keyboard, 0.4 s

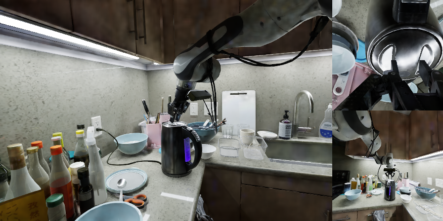R 36 157 767, -28 92 26, -69 0 -73, 37. Camera 419, -1 15 99, 100 4 0

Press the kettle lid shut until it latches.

> x1
